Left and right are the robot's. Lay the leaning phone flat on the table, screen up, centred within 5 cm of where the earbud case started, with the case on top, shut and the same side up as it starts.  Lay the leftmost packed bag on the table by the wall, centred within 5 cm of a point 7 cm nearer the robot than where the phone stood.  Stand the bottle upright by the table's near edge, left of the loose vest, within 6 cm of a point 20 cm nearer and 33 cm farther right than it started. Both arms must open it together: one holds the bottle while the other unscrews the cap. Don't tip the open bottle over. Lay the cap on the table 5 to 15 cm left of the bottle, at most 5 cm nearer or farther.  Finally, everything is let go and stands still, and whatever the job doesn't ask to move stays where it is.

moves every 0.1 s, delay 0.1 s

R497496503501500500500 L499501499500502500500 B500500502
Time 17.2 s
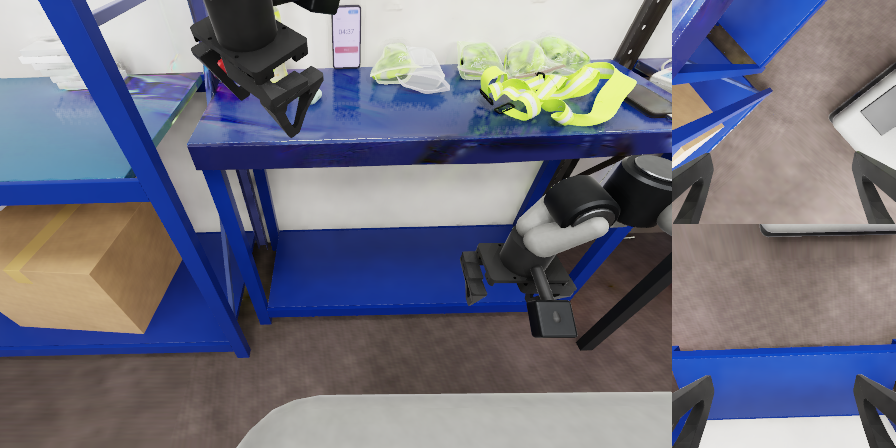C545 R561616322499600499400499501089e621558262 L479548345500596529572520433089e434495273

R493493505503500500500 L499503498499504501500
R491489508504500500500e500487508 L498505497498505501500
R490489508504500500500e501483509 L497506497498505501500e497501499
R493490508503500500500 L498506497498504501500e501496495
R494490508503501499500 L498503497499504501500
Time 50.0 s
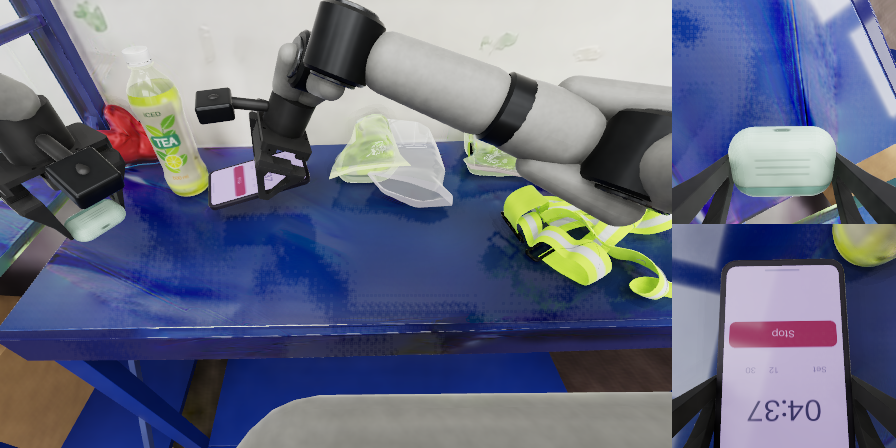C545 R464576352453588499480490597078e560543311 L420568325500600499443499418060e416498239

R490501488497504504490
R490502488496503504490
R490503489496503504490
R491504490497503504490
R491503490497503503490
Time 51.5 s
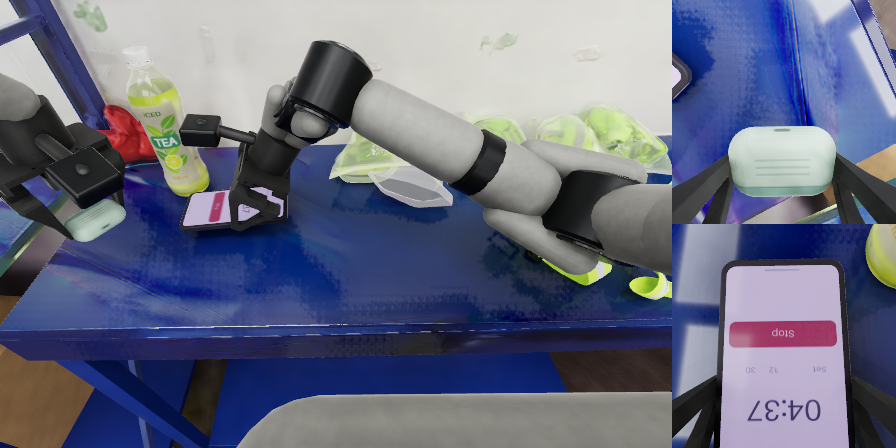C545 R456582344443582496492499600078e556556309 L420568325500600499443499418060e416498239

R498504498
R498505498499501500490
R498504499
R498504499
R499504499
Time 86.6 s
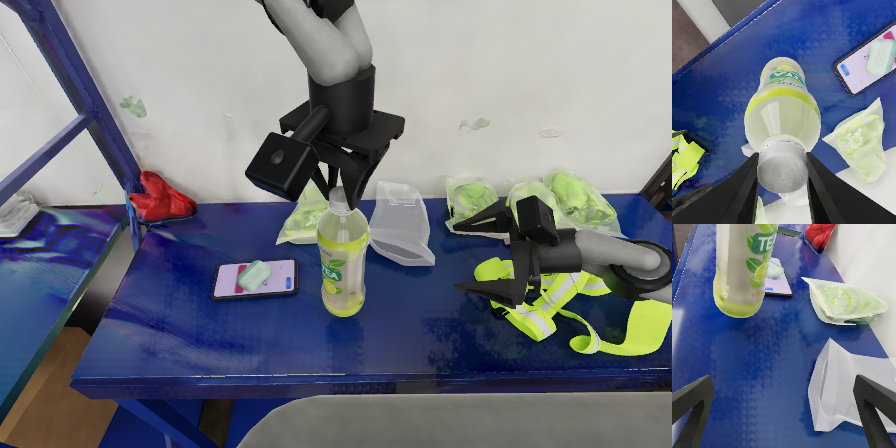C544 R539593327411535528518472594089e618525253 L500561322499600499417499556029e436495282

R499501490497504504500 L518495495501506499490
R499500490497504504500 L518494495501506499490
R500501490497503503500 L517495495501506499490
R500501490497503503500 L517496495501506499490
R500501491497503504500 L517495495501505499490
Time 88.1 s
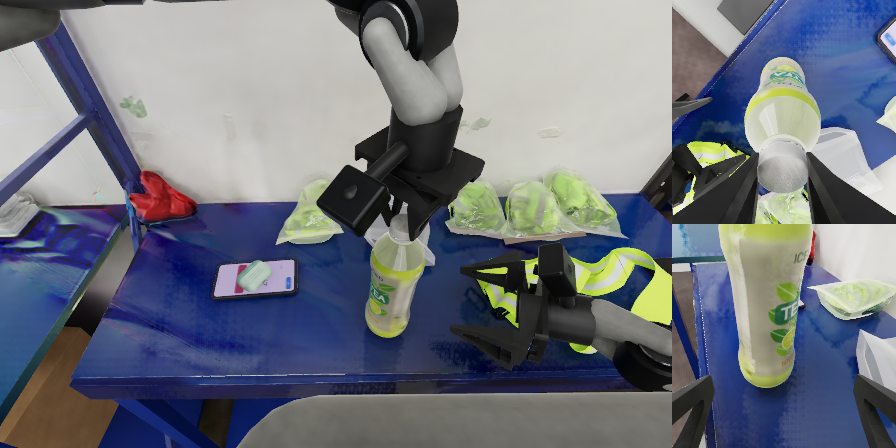C544 R536596311412522541541494591089e618525250 L516567316498600501430498571029e443500292

R492501491497503505500 L504504498e498508505
R489500497499501503500 L503504500
R487501503 L503504501
R485501504 L503505501
R485502504499501501500e496509508 L503505499
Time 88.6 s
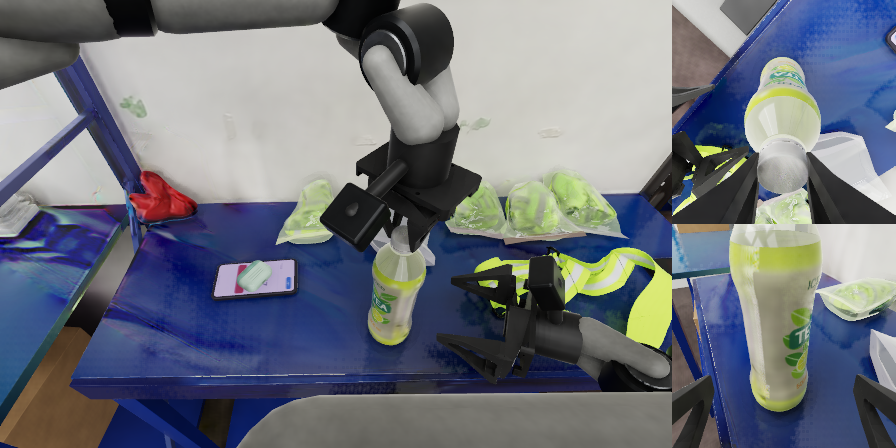C544 R531597310412518543544499590089e618529251 L516571315499600500430499571029e442503293

R486501504e495507509 L503505499
R487498510 L503502499
R488494513504500500500 L502501499
R489500506 L501502499
R490501505 L501501499
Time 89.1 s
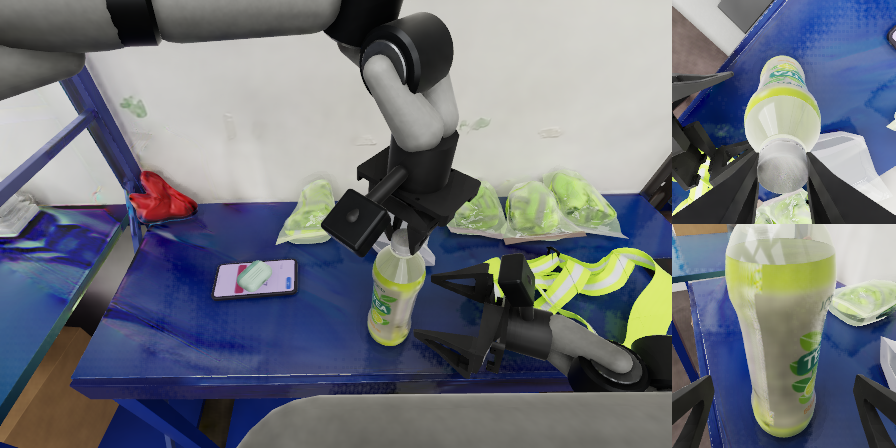C544 R525598312412518544545499589089e617534254 L517572315499600501430499572029e442504294

R491501505 L501501499
R492501504
R493501504
R495500502
R496501502
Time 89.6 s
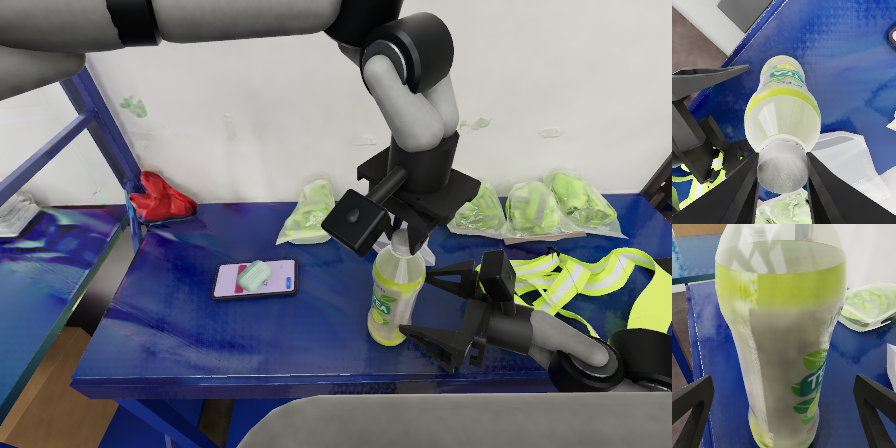C544 R521599314412517544544499590089e617537256 L517572315499600501430499572029e442504294

R496502502e497500507
R495501503e497501508
R495499504
R495497506
R495499504
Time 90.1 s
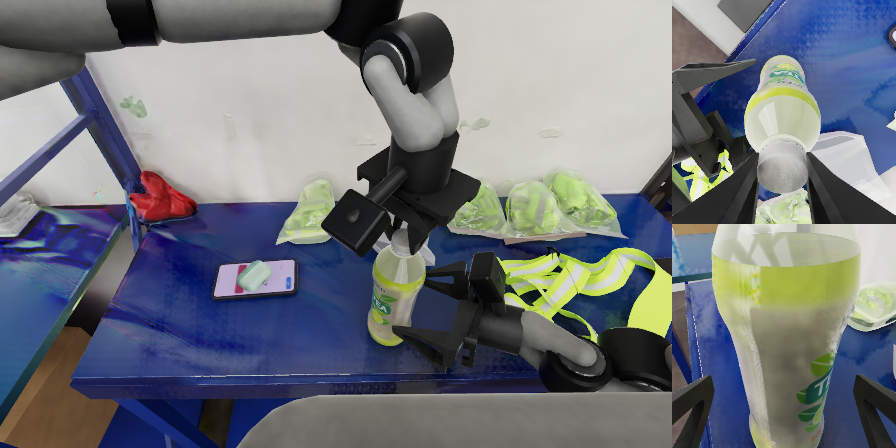C544 R519600314412517544544499590089e616538258 L517572315499600501430499572029e442504294

R496499504
R496499504
R496500504
R496500504
R496500504
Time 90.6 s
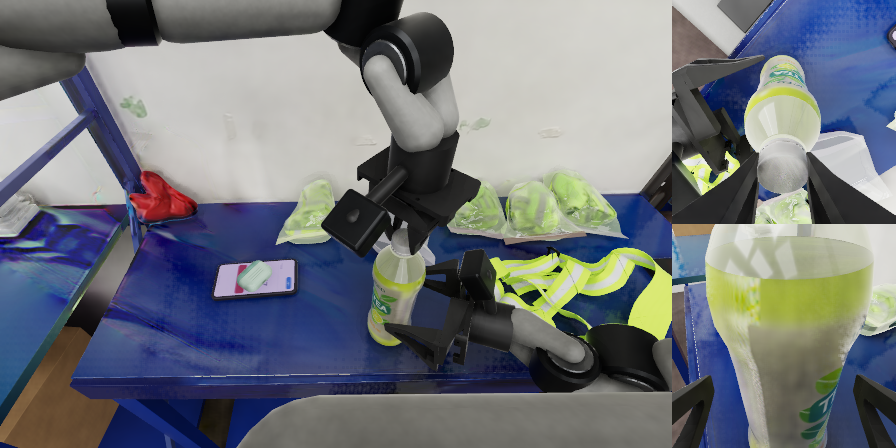C544 R516600315412517543544499590089e616540259 L517572315499600501430499572029e442504294

R496501504
R497501504
R499500503
R501500502
R502501502
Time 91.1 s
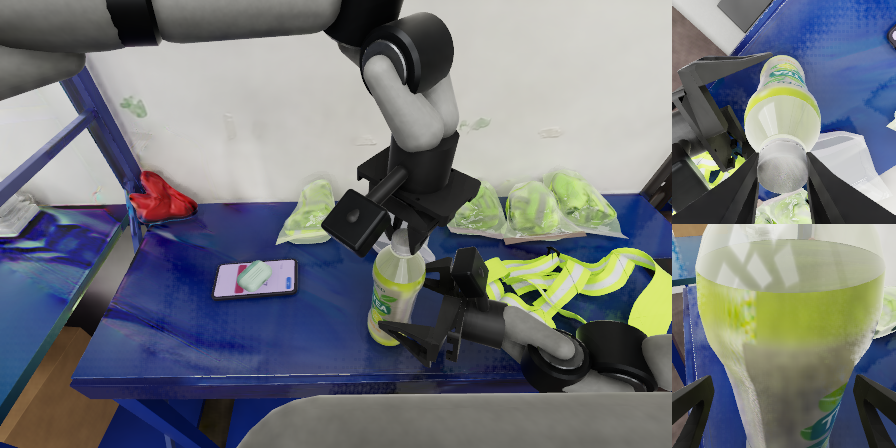C544 R515600316412517543544499590089e615541260 L517572315499600501430499572029e442504294

R501501502
R502501502
R501499501
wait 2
R500499500500500500460
R500499500500500500460
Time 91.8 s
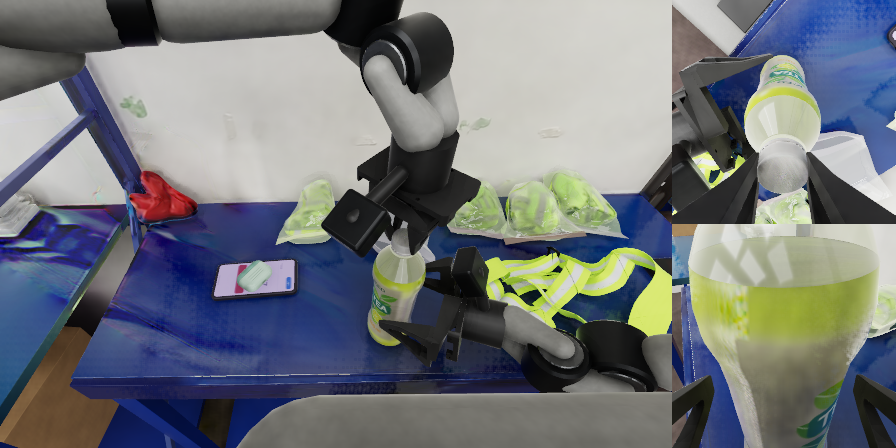C544 R515600316412517544544499590076e615541260 L517572315499600501430499572029e442504294

R500499500500500500460
R500500499500499500460
R500499499500499500460
R500499500500500500460
L501500499499487499490
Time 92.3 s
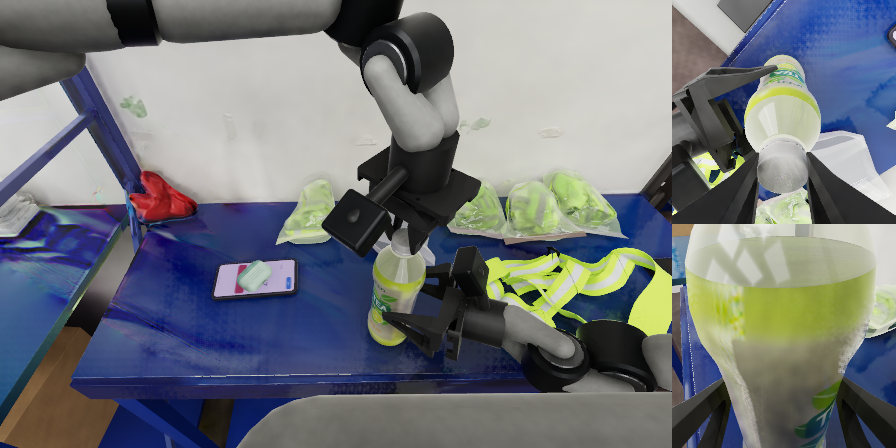C544 R515600317412517544545499589065e615541260 L517572315500600501430499572029e441503292

L501499499499472499490
L499499500499456500490
L499499499500447501490
L498498499500444501490
L498498499500444500490
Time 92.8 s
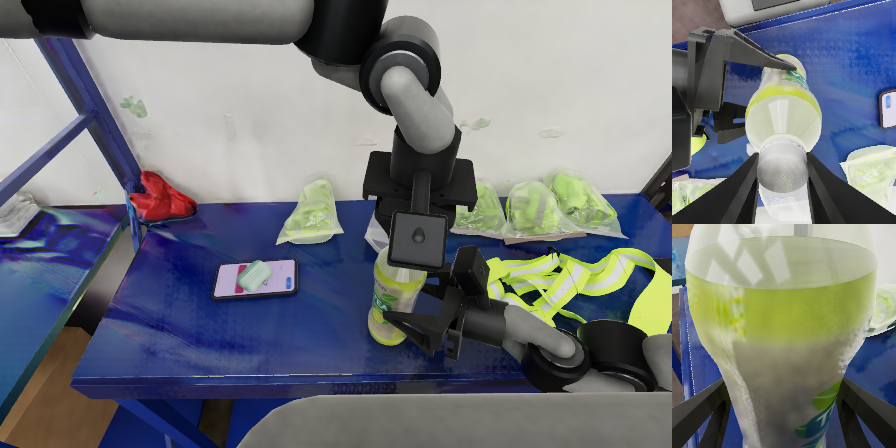C544 R515600317412517545545500589065e615541260 L517572316499600501400499502029e438496285

L498497498500445500490
L499497498500445500490
L499497498500453500490
L500498498500460501490e519485500
L500497498500478501490e514488498
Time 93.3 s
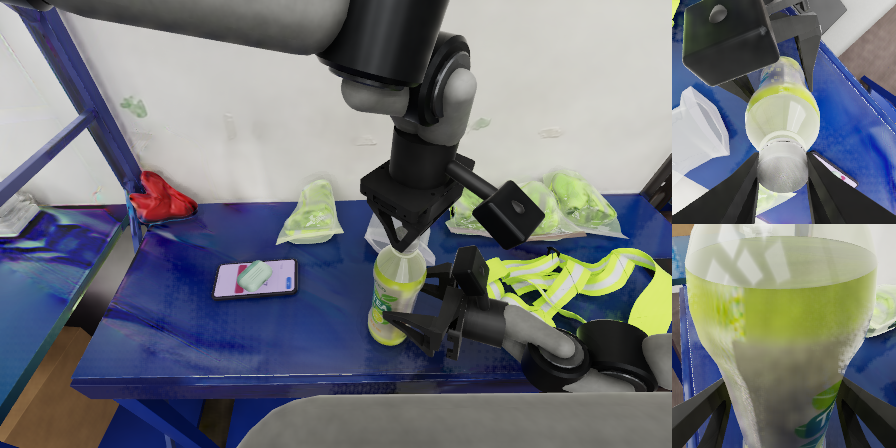C544 R515600317412517544545499589065e615541260 L517571316500600501438501421029e441489279

L500497496499495501490
L500495498
L500495498
L500496498
L500497498
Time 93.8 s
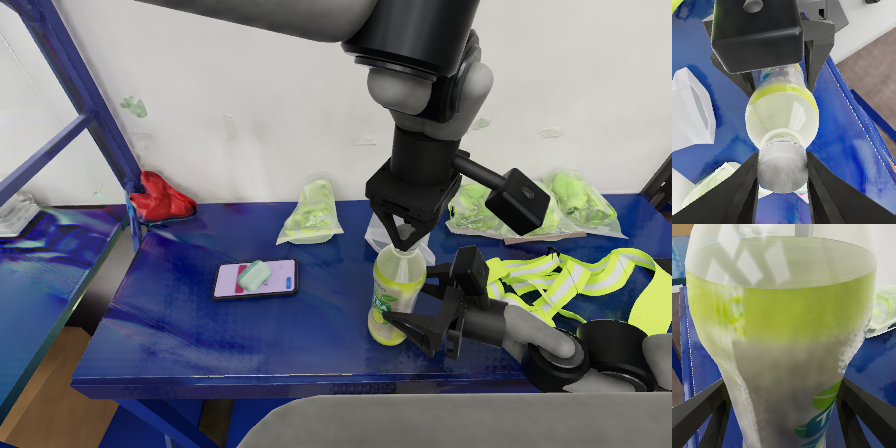C544 R515600317412517544545499589065e615541260 L517570316499600501442500418029e444487279

L500498498
L500498498
L500498498
L500499498
hold
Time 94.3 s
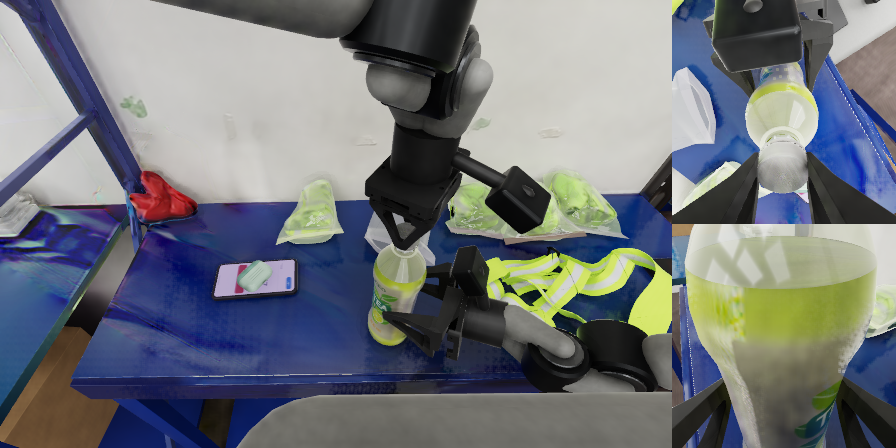C544 R515600317412517544545499589065e615541260 L517569315499600500442500418029e443487278

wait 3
L501494499500505500490
L501489499500509500490
L494488500500514500490
L487489504502517500490
L476493507503516500490
L471499505502517500490
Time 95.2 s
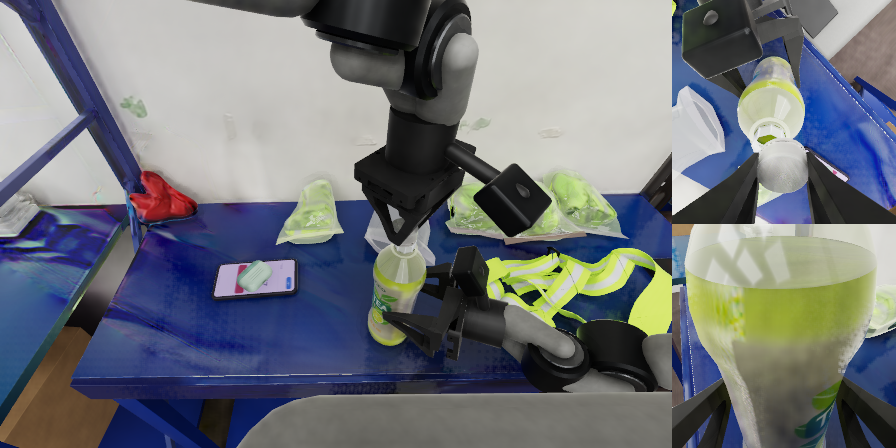C544 R515600317412517544545499589065e615541260 L514565314499600500423499437029e438487273

L468503503501517500490
L467504504500516499490
L468505504501516499490e485505481
L468508504501516500490e488504484
L472517506501515500490
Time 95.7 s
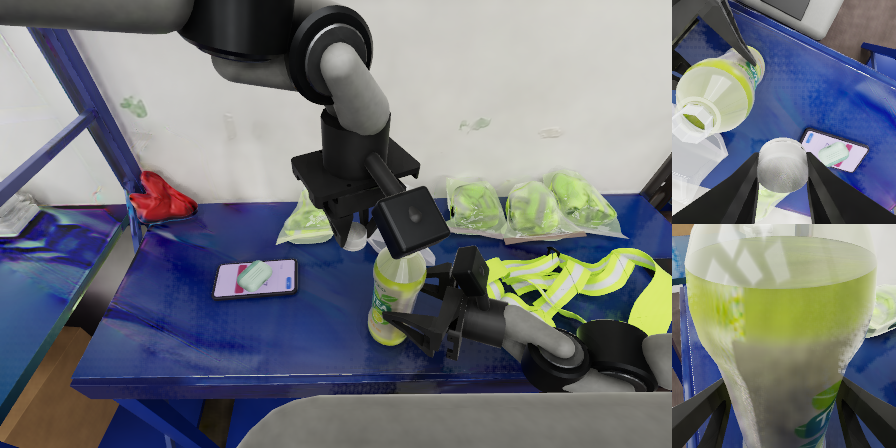C544 R515600317412517544545499589065e615541260 L498568313498600498406498466029e429491265

L478525506502514499490
L484525503500510499490
L490526502500507498490
L493531504501506498490
L492538501500506499490
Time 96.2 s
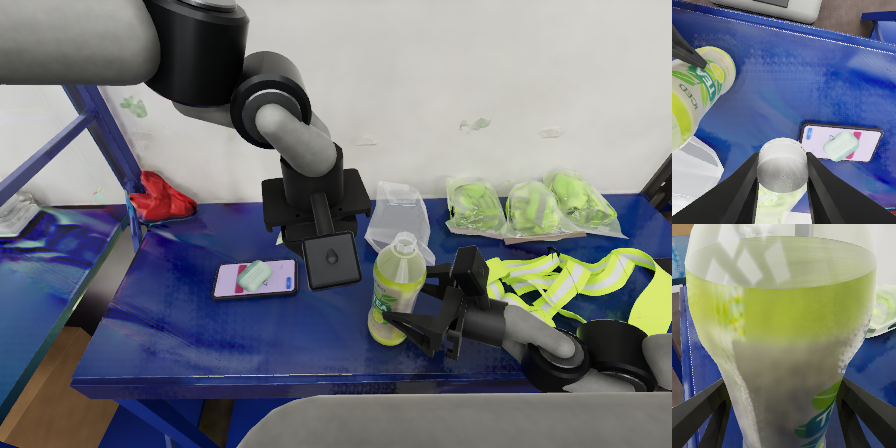C544 R515600317412517544545499589065e615541260 L490580315499600501401499484029e426495266

L494539501499505499490
L498537502500505499490
L498539501500504499490
L500524501
L500524503
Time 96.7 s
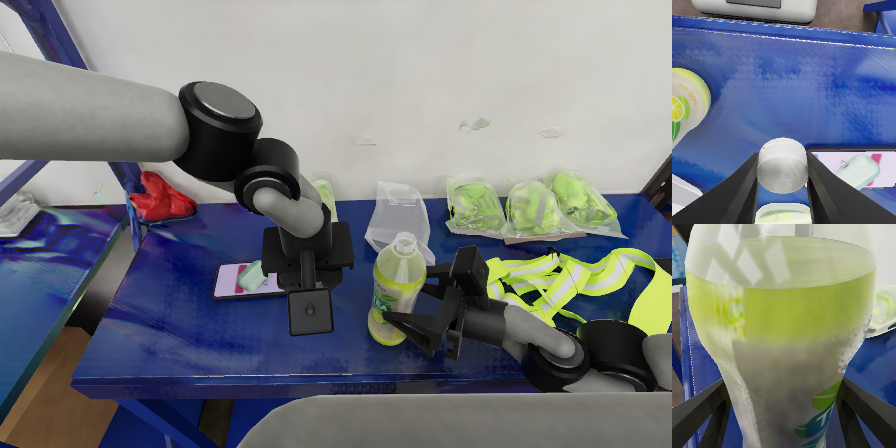C544 R515600317412517544545499589065e615541260 L488597314498600499400498493029e426501273

L500530505502500499490
L500540501
L501525500
L502520503
L501521505
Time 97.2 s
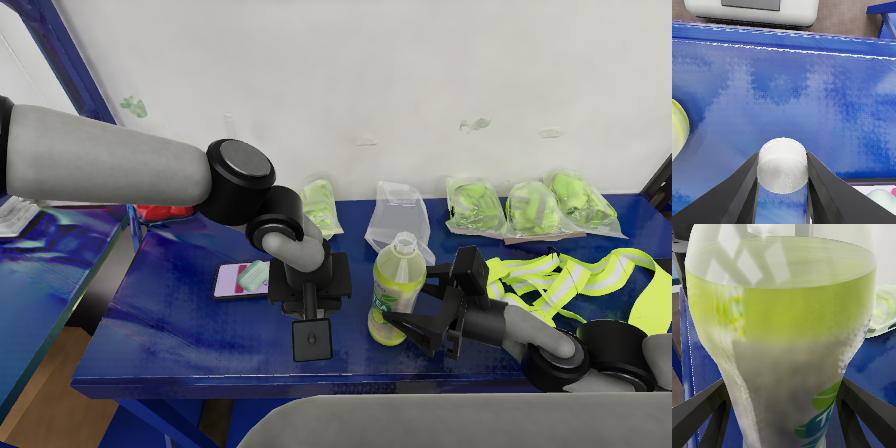C544 R515600317412517544545499589065e615541260 L488609315498600500400498493029e426507279

L500525502
L502521501
L502513504
L501511502
L501510503
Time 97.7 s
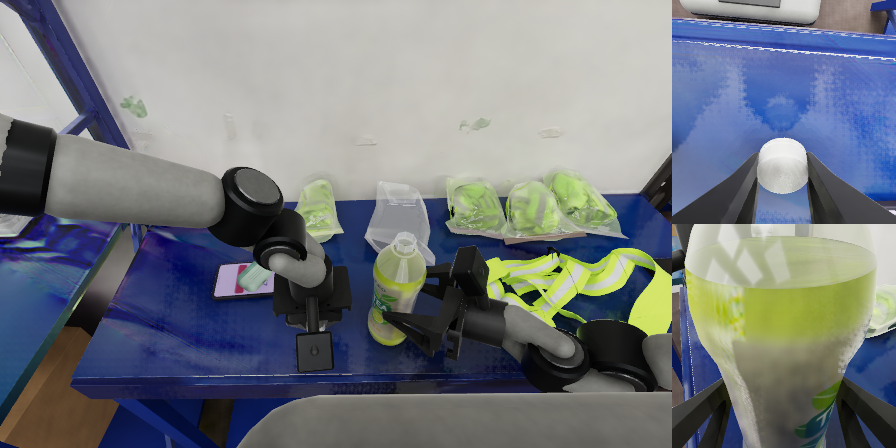C544 R515600317412517544545499589065e615541260 L488617315498600500400498493029e427511283

L500511503e505502506
L501510503
L501508503
L502506506
L501507505
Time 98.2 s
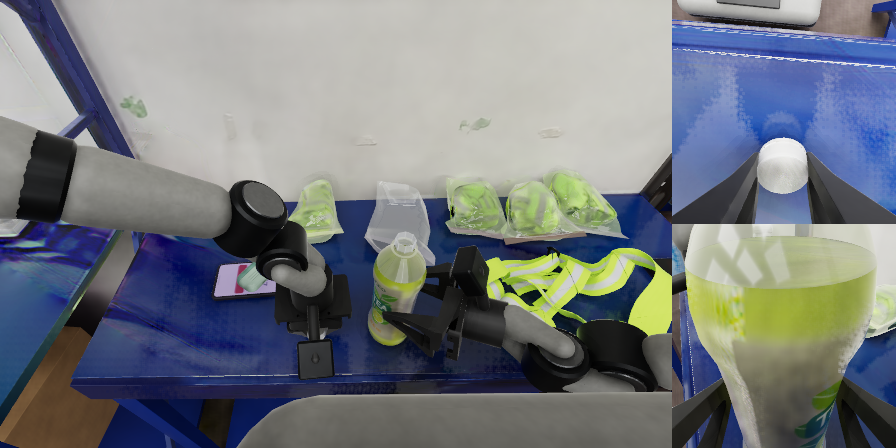C544 R515600317412517544545499589065e615541260 L488621315498600500400498493029e429512285

L501505503
L501503503
L501502503
L501502503
L501501503
L500501503
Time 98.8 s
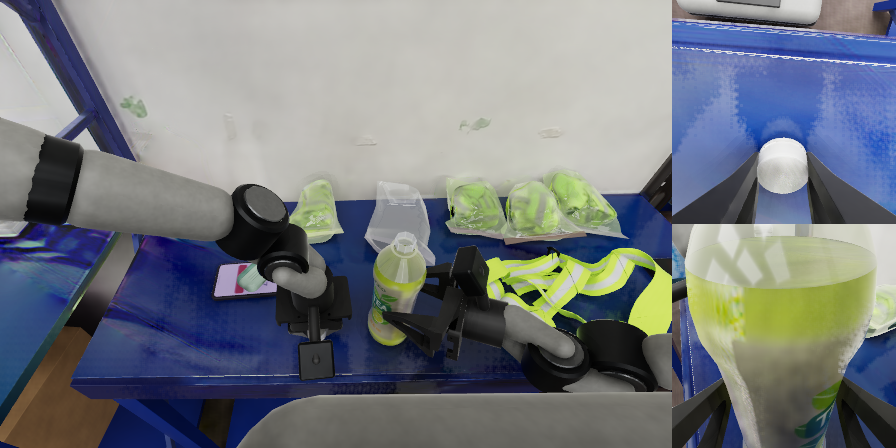C544 R515600317412517544545499589065e615541260 L488622315499600500400499493029e429513285

L500501502
hold
hold
hold
hold
R500500500500500500526 L500499500500500500518
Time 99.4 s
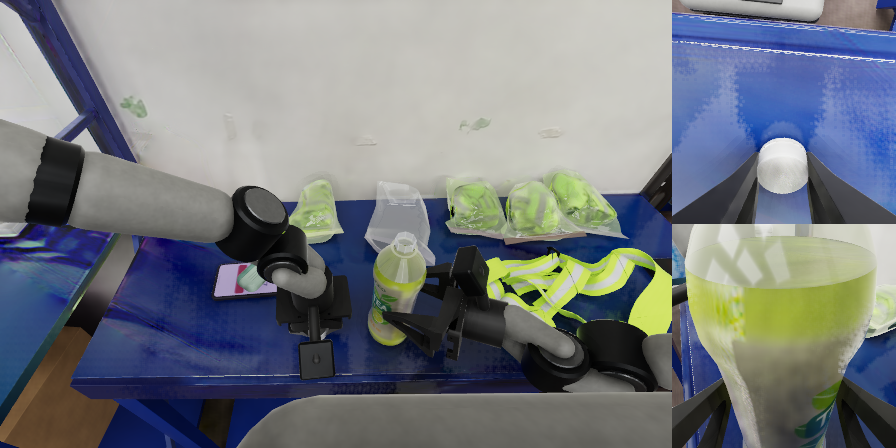C544 R515600317412517544545499589065e615541260 L488623315499600501400499493029e429513285

R500500500500500500526 L500499500500500500518
R500499500500500500524 L500499500500500500516
R500499500500500500506
hold
hold
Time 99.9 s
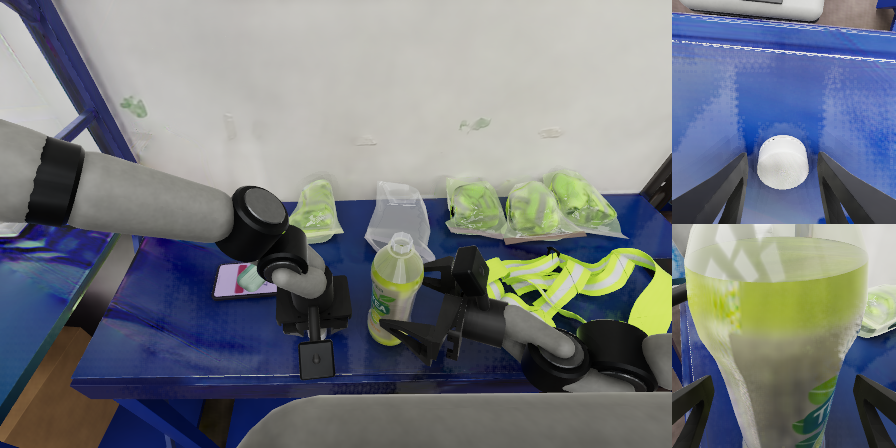C544 R515600317412517544545499589089e616539259 L488623315499600501400499493044e428512284

hold
R506493497 L500490500
R513488494 L500480500
R523479490 L497465499
R529474487 L494456499
R533471487 L491450501
R534472488 L488451499
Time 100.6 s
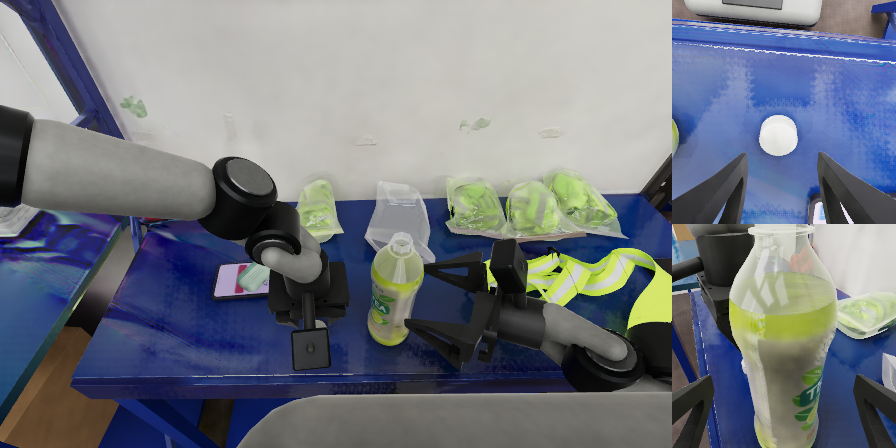C544 R525591311412517544544500590089e616527252 L487608314500600500400500493044e427505277

R528476489 L488460497
R522480491 L490467499
R512489495 L495481499
R504494499 L498490500
R500498500 L500496500
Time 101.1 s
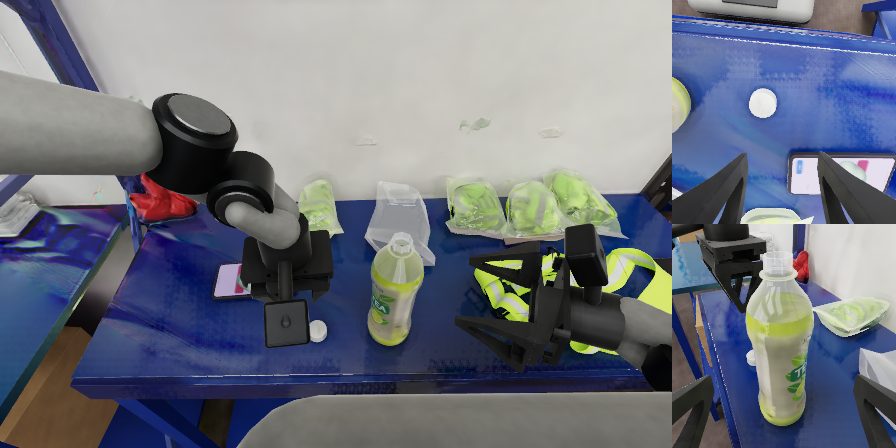C544 R534584308412519544545499589089e614513243 L482596313500600501400500492044e425499267

R500498500 L501497499
R499498500 L501497499
R499498500 L501497499
L501497499
L500498500
hold
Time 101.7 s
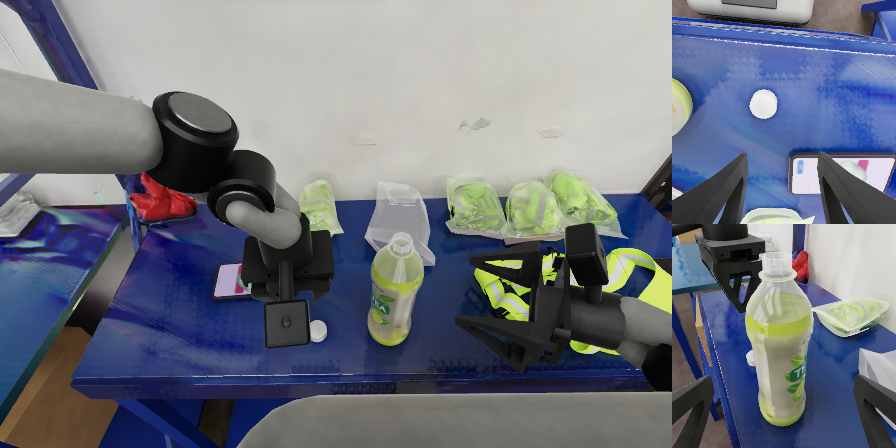C544 R534583308412518544545499589089e614513243 L483596313499600501400499493044e425499267

hold
hold
hold
hold
hold
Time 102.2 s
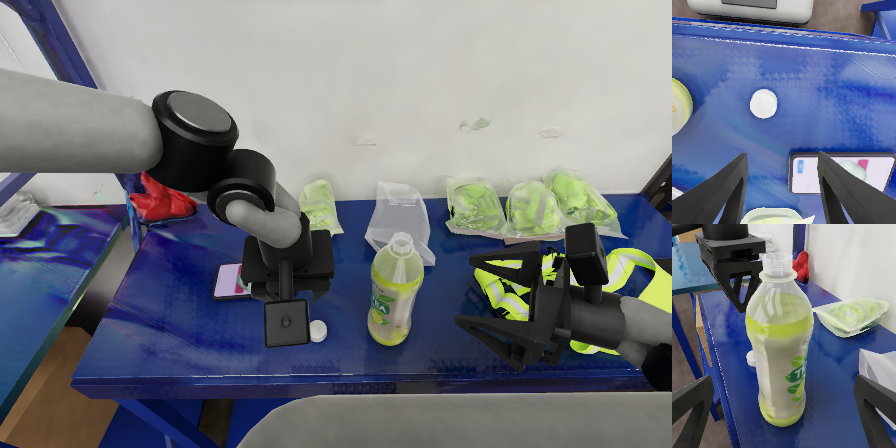C544 R534583308412518544545499589089e614513243 L483596313499600501400499493044e425499267

hold
hold
hold
hold
hold
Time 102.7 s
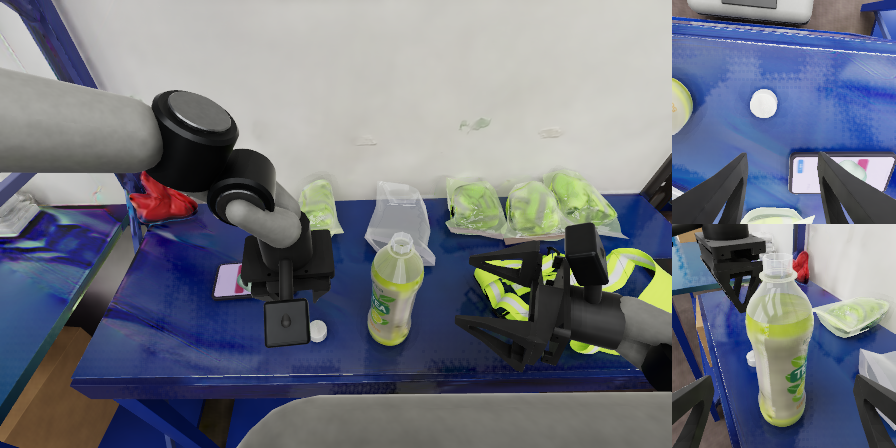C544 R534583308412518544545499589089e614513243 L483596313499600501400499493044e424499267

hold
hold
